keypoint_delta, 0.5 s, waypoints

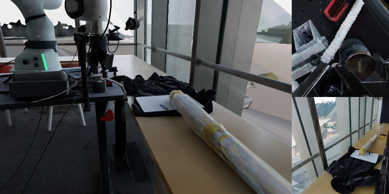R -194 181 815, 0 100 0, 84 0 -54, 49. Camera 357, 0 32 95, 100 -1 0

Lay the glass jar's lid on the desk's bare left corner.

R500500498505501522494501476
